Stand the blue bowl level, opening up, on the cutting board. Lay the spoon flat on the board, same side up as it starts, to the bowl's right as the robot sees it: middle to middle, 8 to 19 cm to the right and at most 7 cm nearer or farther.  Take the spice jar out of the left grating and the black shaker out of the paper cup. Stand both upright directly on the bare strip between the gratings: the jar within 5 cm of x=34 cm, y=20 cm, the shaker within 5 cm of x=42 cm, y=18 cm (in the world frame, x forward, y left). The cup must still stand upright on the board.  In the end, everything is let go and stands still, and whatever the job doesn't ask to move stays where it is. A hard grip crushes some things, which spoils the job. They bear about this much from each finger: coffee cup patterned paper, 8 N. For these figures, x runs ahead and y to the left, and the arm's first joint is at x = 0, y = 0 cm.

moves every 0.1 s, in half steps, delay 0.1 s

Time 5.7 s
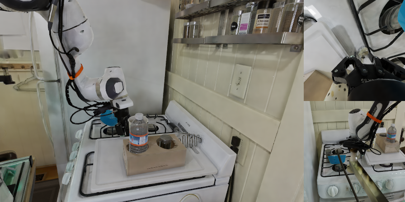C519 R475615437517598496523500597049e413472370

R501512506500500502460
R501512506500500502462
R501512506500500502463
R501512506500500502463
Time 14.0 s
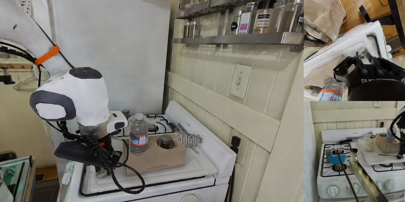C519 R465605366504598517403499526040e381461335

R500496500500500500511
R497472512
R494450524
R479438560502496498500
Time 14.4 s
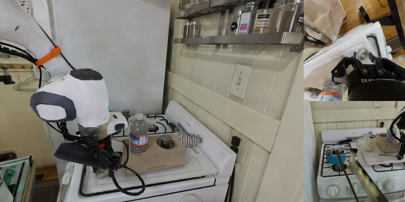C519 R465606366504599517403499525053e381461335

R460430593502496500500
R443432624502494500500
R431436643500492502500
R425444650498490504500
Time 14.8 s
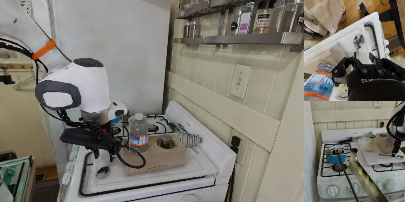C519 R464601377504598518402500522053e377462335

R426450652497490506500
R434454653495488510483
R440458653493486513483
R448464656489482515485
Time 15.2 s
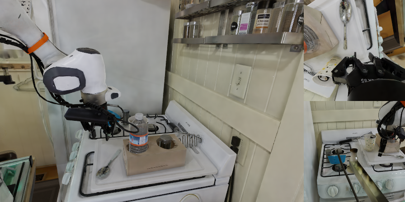C519 R453594403501599517401499512046e375462336

R456470659484480517494
R462476661482478519500
R466480664480478518500
R468482664481478516500
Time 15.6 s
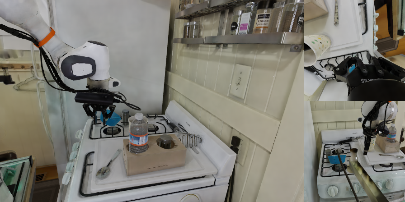C519 R446590427493599512400494498035e381461346

R469482666481480516500
R470482662481480514500
R472480658479480512500
R481480631481484508500
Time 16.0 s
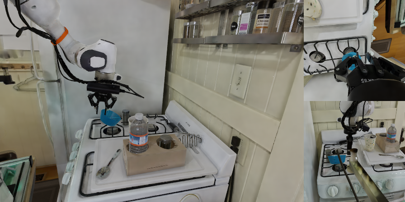C519 R440588451485599504402486485035e391464362

R489480607482488504500
R497482562486494503500
R502482526488500501500
R504480502490502499500
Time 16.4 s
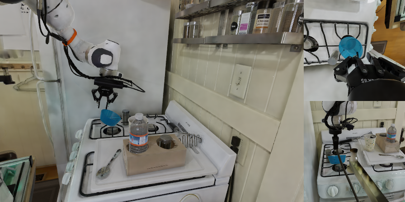C519 R438588467482598499404482477035e397469374

R503476490490504497500
R501474486490504497500
R499474486492504497500
R499478488494504497500
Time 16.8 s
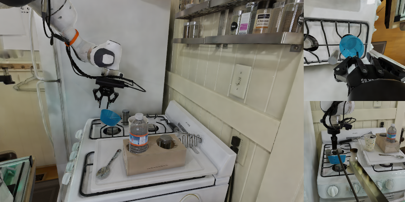C519 R438588469481598497404481477035e399470376

R497484490
R497488490
R497492492
R497496494
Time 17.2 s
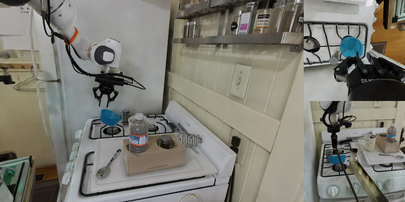C519 R438586468482598495404481479035e398469376

R498502496
R496504496
R498506496
R498504498
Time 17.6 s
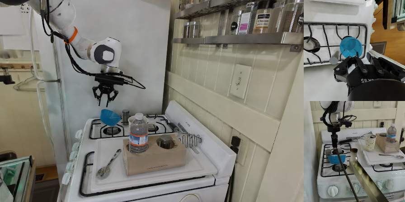C519 R438586468482598495404481479035e398469375

hold
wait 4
R502502504
R502502504
hold
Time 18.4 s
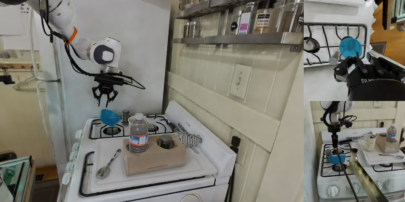C519 R438586467482598495404481479035e398469375

hold
hold
hold
R492526497500502498500
R486550495501504494500
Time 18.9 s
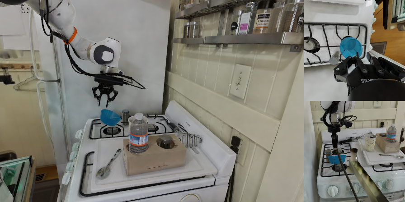C519 R438586468483598495404482479035e398469375

R483570492501504494500
R480582494
R488560499
R496536502
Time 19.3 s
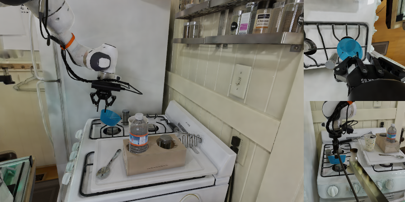C519 R436594466485599496403484480035e398469376

R501516506
R503506506
R503506506498502500464
R503506506498502500464
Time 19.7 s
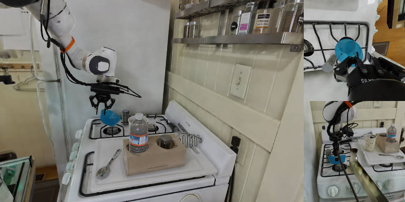C519 R435597466485599496403484480034e398470377

R503506506498502500467
R503506506498502500476
R503504506500502500485
R503504506500500500495
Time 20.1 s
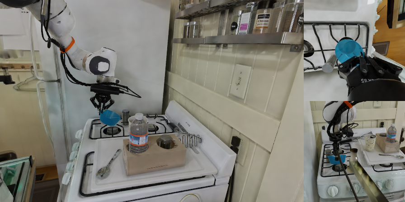C519 R435598466485599496403485481005e399470377

R500504502500500500495
R500504502500500500495
R500478498
R498454496
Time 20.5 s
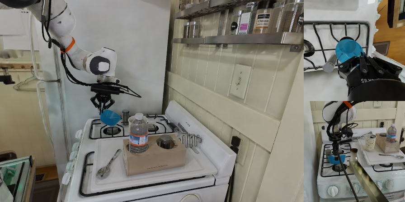C519 R435598467485599496403485481005e399470377

R499434492
R497418486
R496428482
R494446479
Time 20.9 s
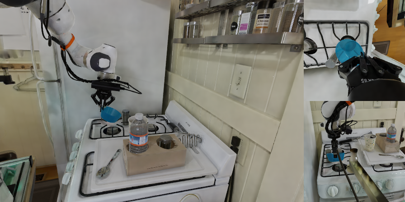C519 R436594468486599497403485481005e398470376

R492466477
R492478479
R492482479
R494484481
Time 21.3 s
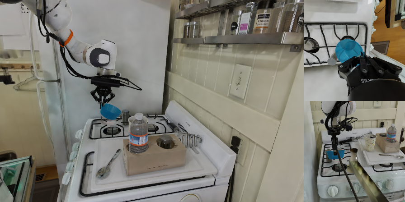C519 R436589468486599497403485481004e396468374

R495486486
R497492490
R499498492
R498502496
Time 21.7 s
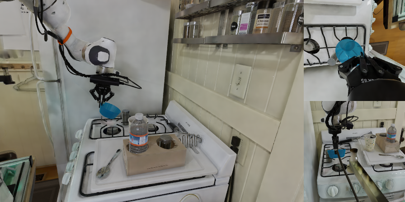C519 R435586466486599496403485481004e395468373

hold
hold
R502502504
R501500506
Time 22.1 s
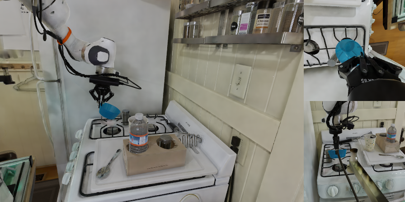C519 R435587465485599495403485481004e395467372

R501500506
R499500506
R499500506
R499500506
R504500478503504492495
R509500449503508484495
R515502401505516470495
R518500361505520460495
R519500331506524456495
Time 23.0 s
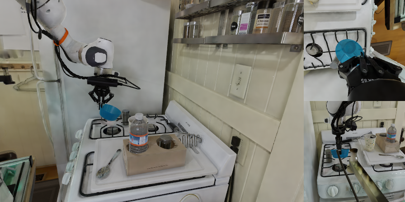C519 R437588459492600497401492486004e392465367

R516500317506528454495
R518506313506528458495
R518510315505526462495
R519516333505522470495
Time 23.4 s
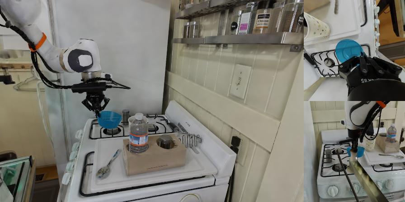C519 R441590435512599497401512500004e381461351

R519520353504518476495
R515524395504512482495
R514528431503508486495
R511532463503504490495
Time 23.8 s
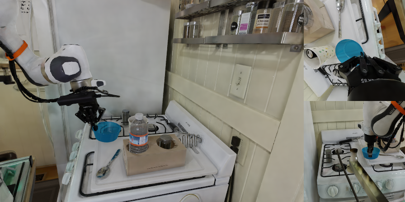C519 R444593415521598496403521509004e373461341

R512536483503500492495
R508526495
R506518503
R505508506
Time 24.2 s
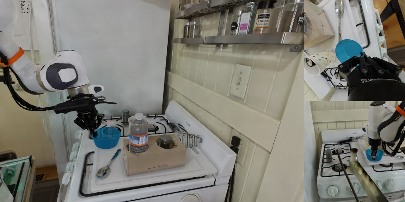C519 R445598410524597497404525511004e372461341

R503508506
R503508506
R503508506
R502506504
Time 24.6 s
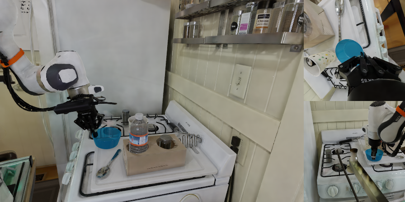C519 R445598410525597497404525511004e372461342

R500506504
R500506502
R500506502
R498504502
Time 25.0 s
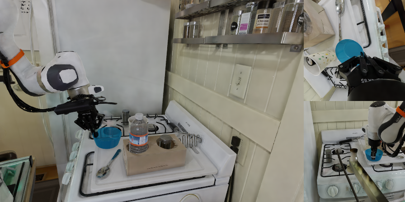C519 R446599410526597497404526510004e372461342

R498504500
R498504500
R498504500
R498504500
R498504500
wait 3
R500502502500500500523
R502500502500500500523
R502498502500500500522
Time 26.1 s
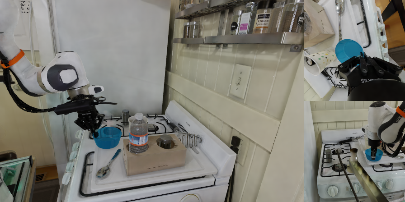C519 R445599410525597497404526510010e373461342

R506492503500500498513
R506456505502500498505
R503422506
R520380506502494504513
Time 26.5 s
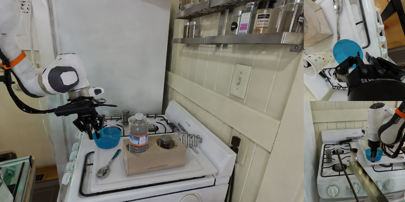C519 R445600411524597497404525510028e374461343

R534344503501486510513
R564334504503478516511
R586340503504474522500
R608380507504472526500
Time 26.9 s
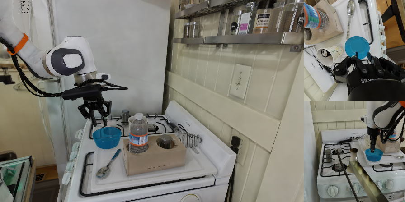C519 R453583412521598497402521506041e371462336

R623418515502472528500
R640458524499474530500
R656488534497474530500
R641502536498478528500
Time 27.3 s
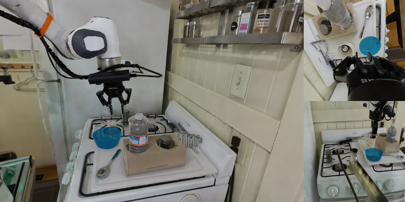C519 R469571411513599501401513496041e377461337

R621506537496482524500
R573498533499486516500
R536486527501488512500
R506476519503492508500
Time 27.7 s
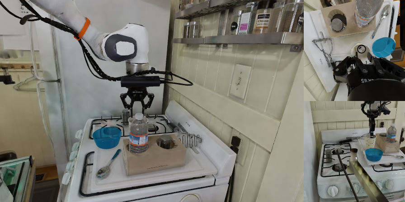C519 R490575414503600498401503489041e395463353

R491466511505492506500
R485464509505494506500
R483466507505494506500
R486470505506496505500
